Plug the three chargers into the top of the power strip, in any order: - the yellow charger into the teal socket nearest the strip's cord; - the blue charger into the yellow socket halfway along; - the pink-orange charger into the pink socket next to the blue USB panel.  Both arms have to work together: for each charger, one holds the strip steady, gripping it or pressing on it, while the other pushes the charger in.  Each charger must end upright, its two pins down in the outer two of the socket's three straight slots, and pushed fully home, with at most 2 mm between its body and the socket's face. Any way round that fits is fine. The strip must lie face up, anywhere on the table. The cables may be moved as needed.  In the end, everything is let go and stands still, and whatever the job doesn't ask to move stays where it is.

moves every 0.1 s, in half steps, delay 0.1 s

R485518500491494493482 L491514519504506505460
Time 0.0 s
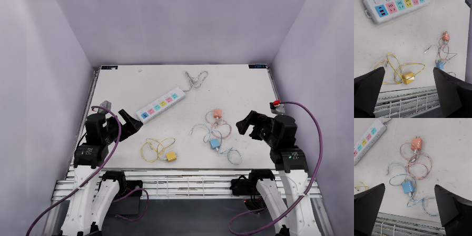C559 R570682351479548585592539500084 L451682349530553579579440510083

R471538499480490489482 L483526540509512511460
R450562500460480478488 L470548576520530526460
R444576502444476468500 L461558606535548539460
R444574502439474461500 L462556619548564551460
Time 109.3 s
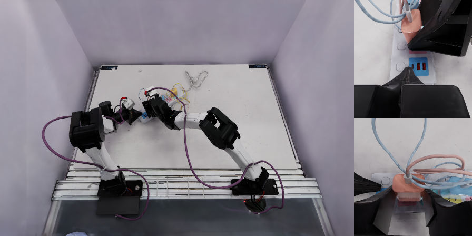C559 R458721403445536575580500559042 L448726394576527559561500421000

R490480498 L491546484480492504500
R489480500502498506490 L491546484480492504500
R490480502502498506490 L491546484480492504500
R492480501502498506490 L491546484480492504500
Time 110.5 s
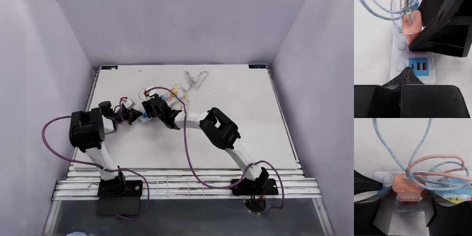C559 R457721402444537574580500561042 L448726394576527559561500421000

R496482506504502505490 L491546484480492504500
R498482505504502505490 L491546484480492504500
R499482507504502505490 L491546484480492504500
R496484506504502505490 L491546484480492504500
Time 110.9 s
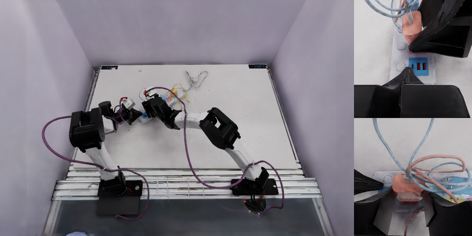C559 R457721402443537574579500561042 L448726394576527559561500421000

R496484506504502505490 L491546484480492504500
R495484504504502505490 L491546484480492504500
R498484505 L491546484480492504500
R498486505 L491546484480492504500
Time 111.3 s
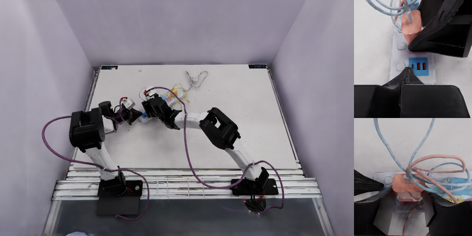C559 R457721402443536574579501561042 L448726394576527559561500421000

R500490504 L491546484480492504500
R502492504 L491546484480492504500
R502492504 L491546484480492504500
R502494504 L491546484480492504500
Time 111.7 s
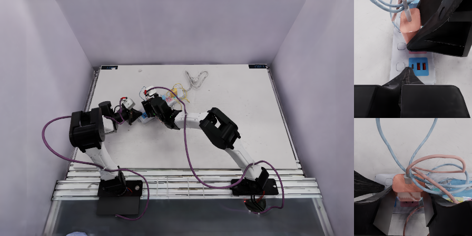C559 R457720402443535574579501561042 L448726394576527559561500421000

R501494502 L491546484480492504500
R501494502 L491546484480492504500
R501496502 L491546484480492504500
R500494500 L491546484480492504500
R496496500500498500490 L491546484480492504500
R493498499500496500490 L491546484480492504500
R493500499 L491546484480492504500
R490504498 L491546484480492504500
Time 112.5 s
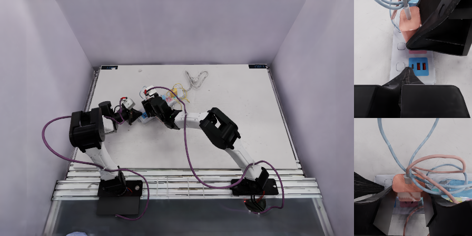C559 R457720403443535575580501560042 L448726394576527559561500421000

R492506497 L491546484480492504500
R493506499 L491546484480492504500
R495510498 L491546484480492504500
R495510498 L491546484480492504500
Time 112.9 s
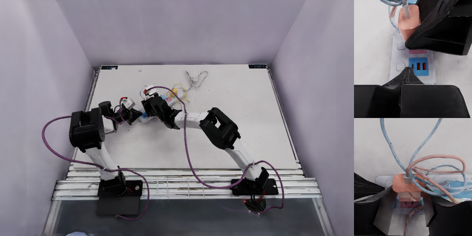C559 R456719403443534575580501560042 L448726394576527559561500421000

R495510498 L491546484480492504500
R495510498 L491546484480492504500
R495510498 L491546484480492504500
R496514495 L491546484480492504500
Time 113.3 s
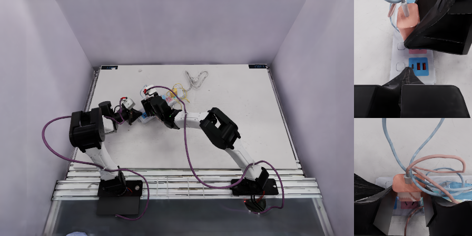C559 R456718403443533575580501560042 L448726394576527559561500421000

R498516496 L491546484480492504500
R500518496 L491546484480492504500
R501516497 L491546484480492504500
R501516497 L491546484480492504500
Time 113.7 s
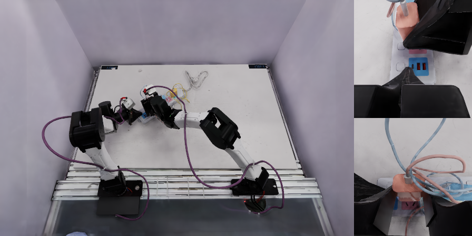C559 R456718403442533575580502561042 L448726394576527559561500421000

R502516499 L491546484480492504500
R502516499 L491546484480492504500
R502516499 L491546484480492504500
R502516499 L491546484480492504500
R502516499 L491546484480492504500
R502514499 L491546484480492504500
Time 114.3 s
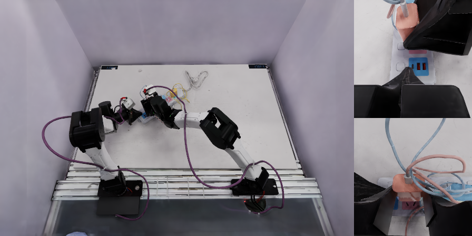C559 R456718403442533574579502561042 L448726394576527559561500421000

R502510499 L491546484480492504500
R502504499 L491546484480492504500
L491546484480492504500
L491546484480492504500
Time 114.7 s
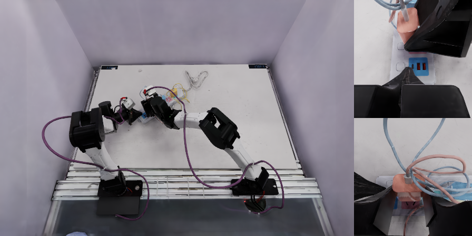C559 R456720403442534574579501561042 L448726394576527559561500421000

R502504499501498497490 L491546484480492504500
R501508497 L491546484480492504500
R499512498 L491546484480492504500
R501514497 L491546484480492504500
R500514500 L491546484480492504500
R500510500503500501490 L491546484480492504500
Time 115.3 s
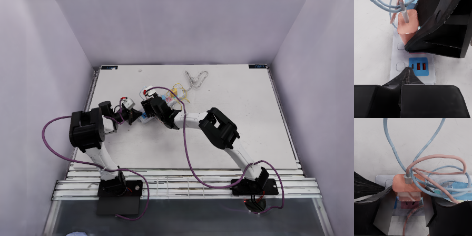C559 R456720403442535574579500562042 L448726394576527559561500421000

R500508500 L491546484480492504500
R498506501506500504490 L491546484480492504500
R499506498506500504490 L491546484480492504500
R499508498506500504490 L491546484480492504500
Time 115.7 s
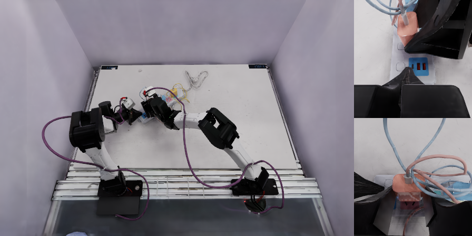C559 R455721403442534574579500562042 L448726394576527559561500421000

R500510496 L491546484480492504500
R502512495 L491546484480492504500
R504514494 L491546484480492504500
R506514493 L491546484480492504500
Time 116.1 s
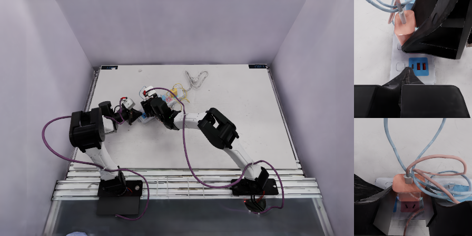C559 R455720404441532575578500562042 L448726394576527559561500421000

R504514494 L491546484480492504500
R502510495 L491546484480492504500
R501504497 L491546484480492504500
R501504497 L491546484480492504500
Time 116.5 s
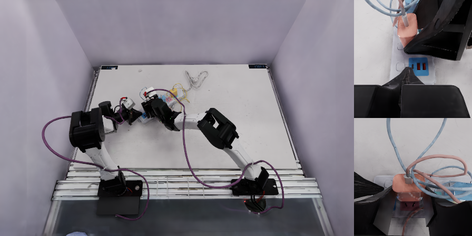C559 R455722403441531575578500562042 L448726394576527559561500421000

R501504497 L491546484480492504500
L491546484480492504500
L491546484480492504500
L491546484480492504500
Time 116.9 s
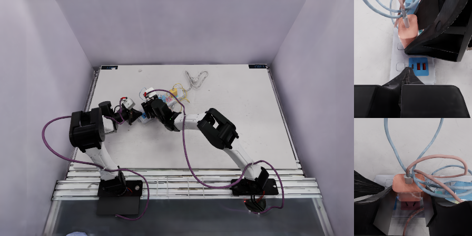C559 R455722403441531575578500562042 L448726394576527559561500421000

L491546484480492504500
R504510498504502505490 L491546484480492504500
R507516495508502509490 L491546484480492504500
R511534491510502509490 L491546484480492504500
R513548490511500506490 L491546484480492504500
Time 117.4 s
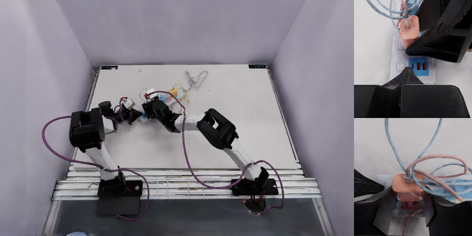C559 R456722402441529575579500562042 L448726394576527559561500421000

R522588481500500491490 L491546484480492504500
R532624473491498480490 L491546484480492504500
R551682458474498461490 L491546484481492506500
R571738443461498445490 L491546484480492504500
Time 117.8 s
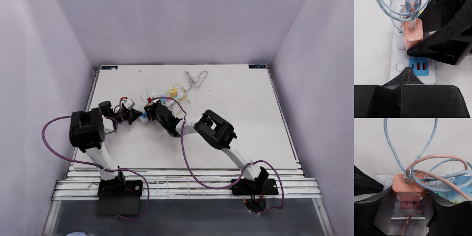C559 R456723402440516578579501561042 L448726394576527559561500421000

R596786425449496428490 L491546484480492504500
R621836408436496412490 L491546484480492504500
R630848402431496408490 L491546484480492504500
R638856396427496403490 L491546484481492506500
